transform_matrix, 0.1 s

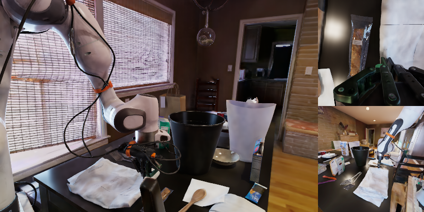R 451 -96 73, 0 0 -100, -29 96 0, 8. Camera -3 -599 521, 70 68 -21, 70 -72 2
matrix: -0.958 -0.287 -0.005 0.451 -0.287 0.958 0.000 -0.096 0.004 0.001 -1.000 0.073; gripper: 0.008

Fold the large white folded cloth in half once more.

matrix: -0.959 -0.285 -0.004 0.440 -0.285 0.959 0.002 -0.066 0.003 0.003 -1.000 0.133; gripper: 0.000
